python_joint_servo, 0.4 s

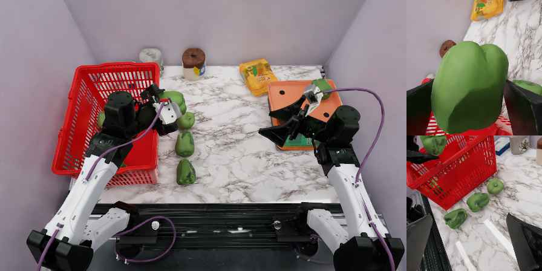R joints -3 52 40 9 -63 18, 257 -159 309, 50 87 -2, 81 -47 -35, 103. L joints -18 56 58 -17 27 45, 303 147 329, 66 -71 -25, -68 -43 -60, 87. Camera -159 45 959, 49 0 -87, 0 -100 0
right.servo_j([-0.052, 0.904, 0.707, 0.157, -1.097, 0.309])
right.gripper.move(0.103)
left.servo_j([-0.322, 0.977, 1.005, -0.299, 0.478, 0.789])
left.gripper.move(0.087)

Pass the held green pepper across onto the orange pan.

right.servo_j([0.220, 0.956, 0.705, 0.273, -1.000, 0.411])
right.gripper.move(0.104)
left.servo_j([-0.589, 1.114, 0.916, -0.039, 0.700, 1.354])
left.gripper.move(0.046)
